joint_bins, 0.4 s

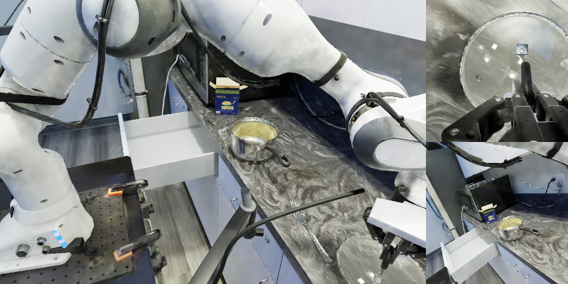R joints -22 44 -13 -81 12 125 -69, 623 -384 108, 2 1 -100, -47 88 0, 13. Camera 180 -556 582, 32 78 -54, 93 -38 0

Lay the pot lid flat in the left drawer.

127 128 129 128 127 128 128 0
